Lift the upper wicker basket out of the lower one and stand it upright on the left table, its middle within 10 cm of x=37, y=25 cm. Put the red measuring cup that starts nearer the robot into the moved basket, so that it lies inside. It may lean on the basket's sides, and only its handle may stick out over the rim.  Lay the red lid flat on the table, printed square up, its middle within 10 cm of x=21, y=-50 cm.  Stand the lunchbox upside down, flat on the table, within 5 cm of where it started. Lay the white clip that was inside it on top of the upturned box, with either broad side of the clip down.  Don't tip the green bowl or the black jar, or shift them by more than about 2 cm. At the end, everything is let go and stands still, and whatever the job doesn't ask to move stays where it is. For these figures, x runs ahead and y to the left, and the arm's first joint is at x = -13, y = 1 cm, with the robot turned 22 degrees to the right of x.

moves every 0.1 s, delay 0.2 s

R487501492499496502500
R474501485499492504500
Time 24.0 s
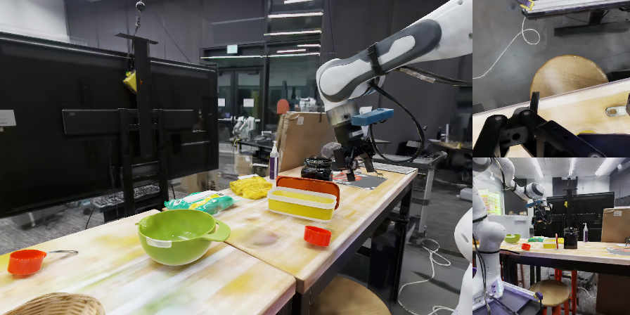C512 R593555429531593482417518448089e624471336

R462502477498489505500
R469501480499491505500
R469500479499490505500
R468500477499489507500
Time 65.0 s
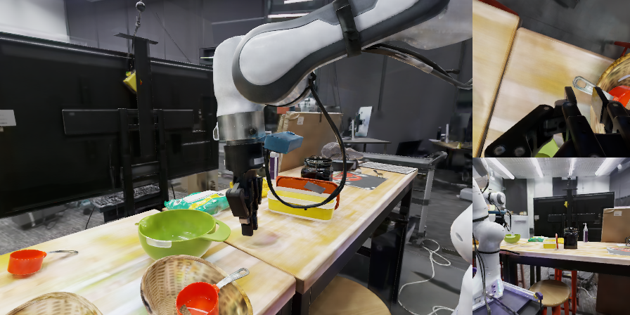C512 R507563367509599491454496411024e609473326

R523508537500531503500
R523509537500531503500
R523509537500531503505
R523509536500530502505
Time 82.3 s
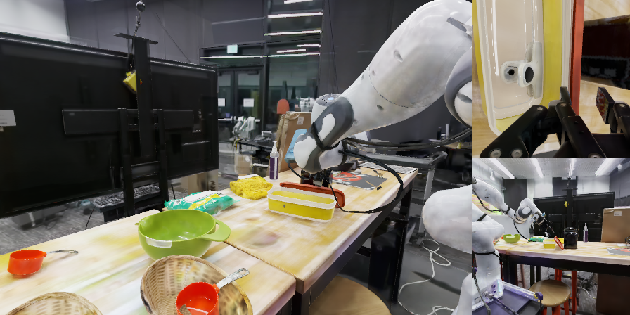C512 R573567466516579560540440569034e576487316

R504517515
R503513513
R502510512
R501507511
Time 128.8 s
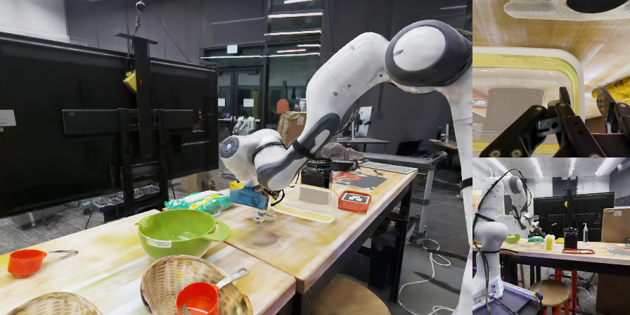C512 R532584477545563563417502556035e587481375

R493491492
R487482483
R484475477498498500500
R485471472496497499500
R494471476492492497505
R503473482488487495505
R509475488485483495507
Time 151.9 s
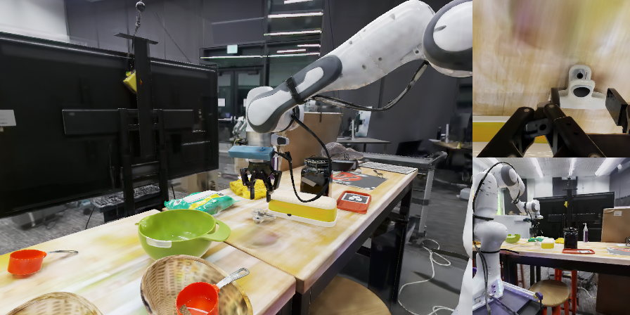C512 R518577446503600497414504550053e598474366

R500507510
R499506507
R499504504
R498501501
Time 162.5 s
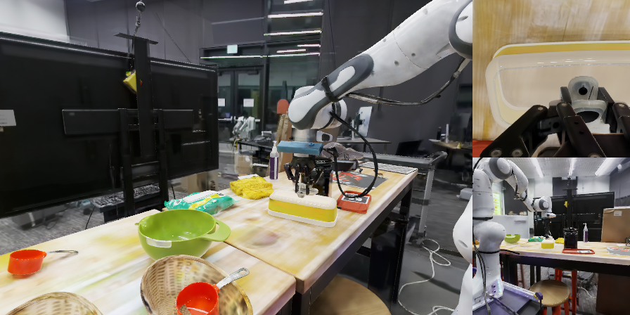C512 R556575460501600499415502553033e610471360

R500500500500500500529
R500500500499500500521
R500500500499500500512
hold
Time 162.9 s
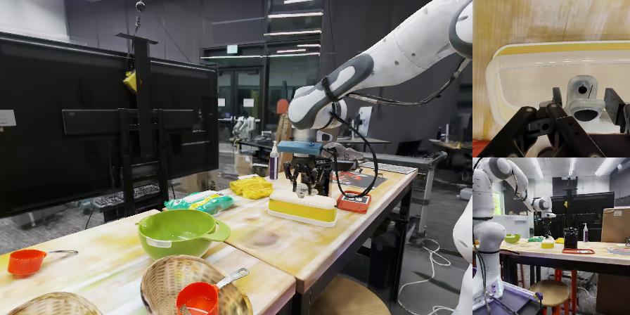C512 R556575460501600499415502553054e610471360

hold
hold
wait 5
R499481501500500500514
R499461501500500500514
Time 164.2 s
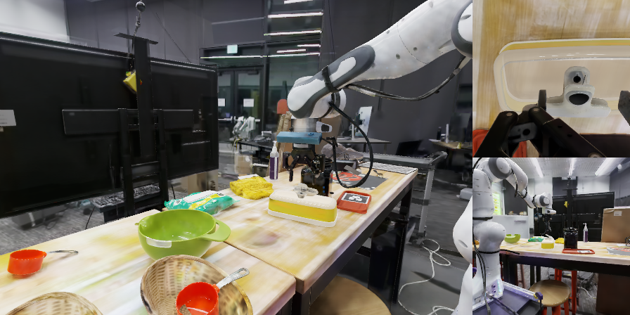C512 R556565461502600498415503553079e610471358

R501490497
R501501498
R500503498
R500503499
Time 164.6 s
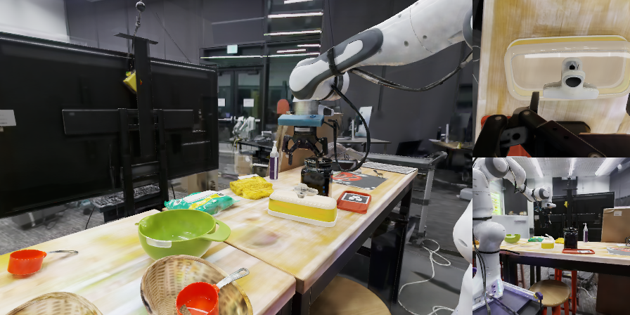C512 R556555461501600499415502553089e612471356

R500503499
R500502499
R500502499
hold
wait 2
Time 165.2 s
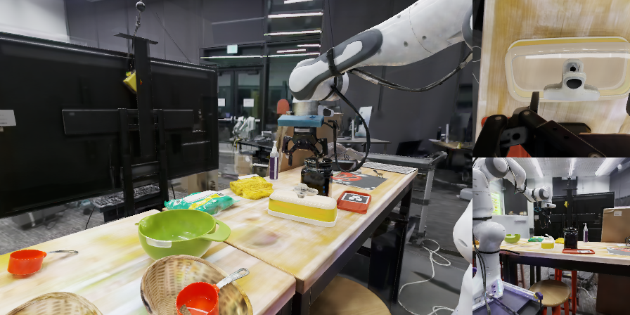C512 R556555460501600498415502553089e612471356

hold
hold
hold
hold
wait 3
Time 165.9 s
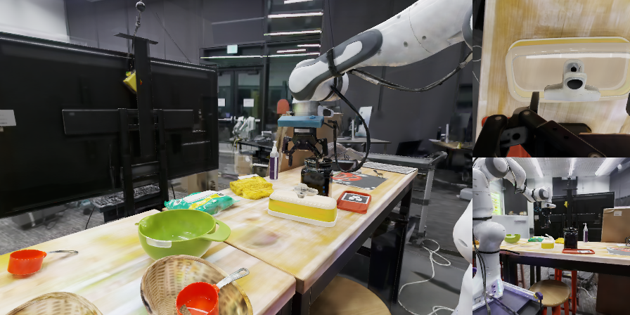C512 R556555460502600498415502552089e612471356

hold
hold
hold
hold
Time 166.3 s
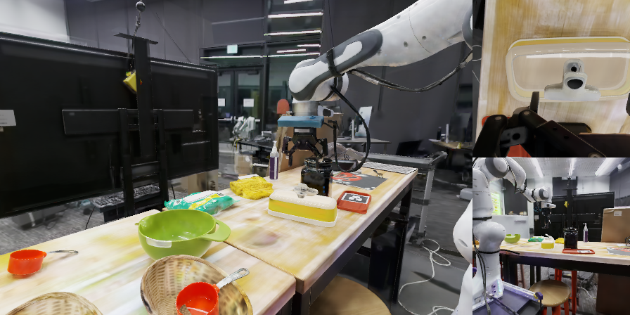C512 R556555460502600498415502552089e612471356

hold
hold
hold
hold
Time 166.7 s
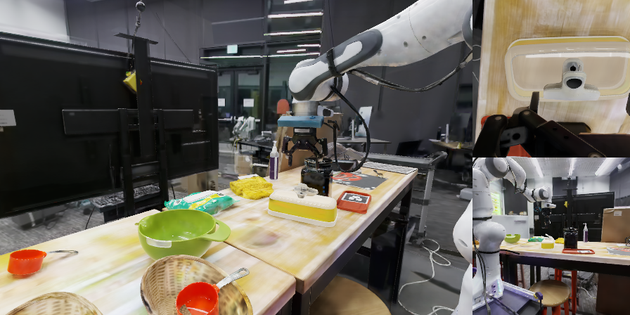C512 R556555460502600499415502552089e612471356

done
